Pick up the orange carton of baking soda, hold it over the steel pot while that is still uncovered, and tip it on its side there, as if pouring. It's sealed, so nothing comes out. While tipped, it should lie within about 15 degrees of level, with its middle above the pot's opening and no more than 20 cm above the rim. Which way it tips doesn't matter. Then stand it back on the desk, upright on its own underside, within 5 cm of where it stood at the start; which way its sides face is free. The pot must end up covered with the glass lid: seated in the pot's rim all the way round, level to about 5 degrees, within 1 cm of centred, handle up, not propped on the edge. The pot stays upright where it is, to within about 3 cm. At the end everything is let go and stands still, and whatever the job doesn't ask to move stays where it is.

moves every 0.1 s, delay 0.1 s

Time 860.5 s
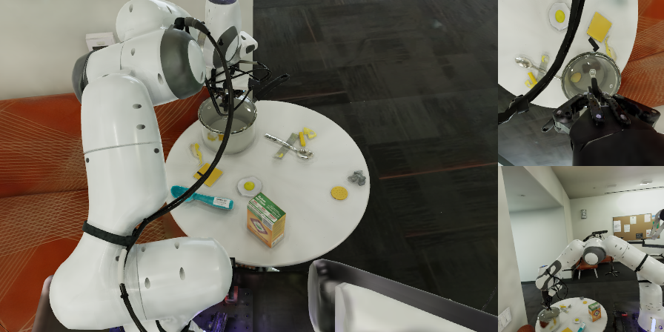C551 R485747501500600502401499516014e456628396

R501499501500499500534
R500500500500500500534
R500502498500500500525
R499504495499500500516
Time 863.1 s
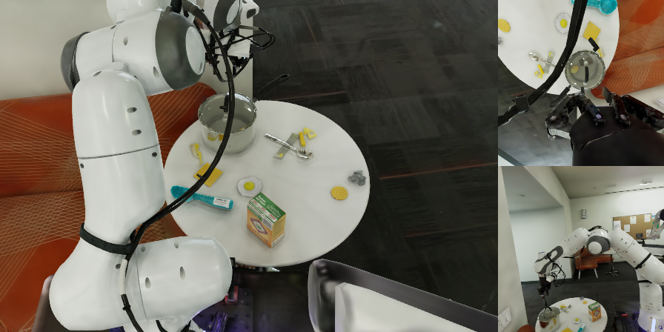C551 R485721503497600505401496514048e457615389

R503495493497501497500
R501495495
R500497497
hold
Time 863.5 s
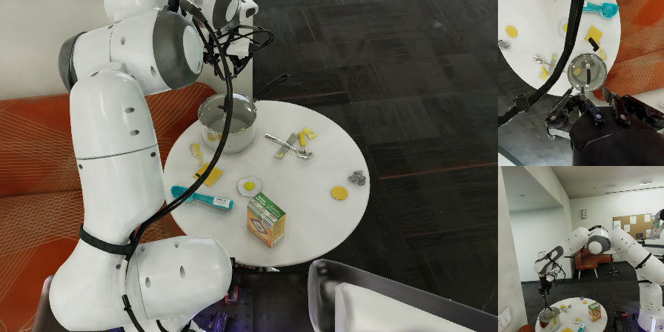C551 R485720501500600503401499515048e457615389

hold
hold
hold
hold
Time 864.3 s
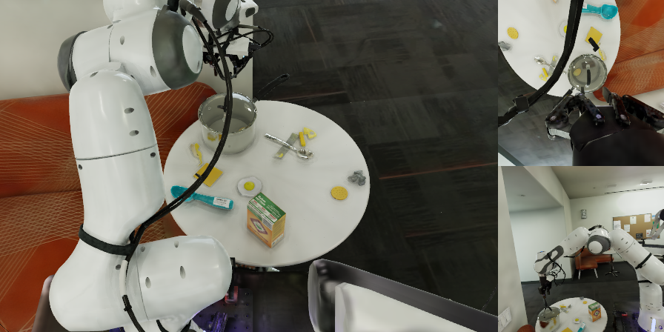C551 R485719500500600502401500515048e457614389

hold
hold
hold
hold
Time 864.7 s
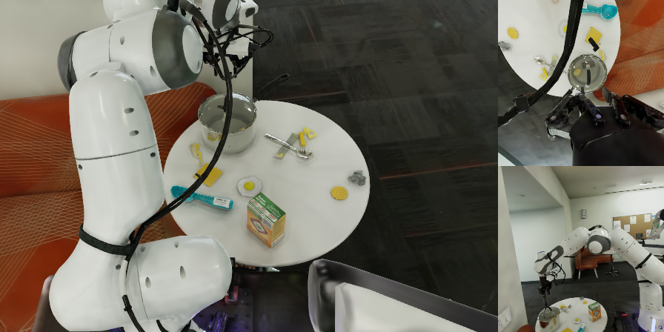C551 R485719500500600502401500515048e457614389

done
